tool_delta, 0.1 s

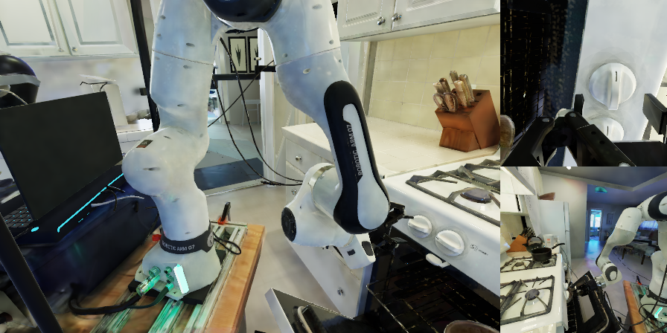R 373 406 519, 91 29 28, 23 -94 25, 59. Camera 350, -2 38 93, 100 6 0

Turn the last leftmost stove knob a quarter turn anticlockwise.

R496526453499501499526
